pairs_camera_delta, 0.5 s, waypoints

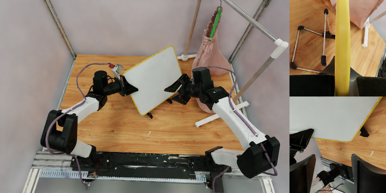R 129 -16 855, -53 -13 83, 60 64 48, 56. L -51 -44 926, 86 -29 41, 49 25 -84, 3. Camera 963, -1 -53 -85

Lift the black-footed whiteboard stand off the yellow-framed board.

R: position x=+0 y=+0 z=+0 grip=-1 | L: position x=-64 y=-30 z=-80 rotation rx=-16.8 ry=+11.7 rz=-11.6 grip=-3
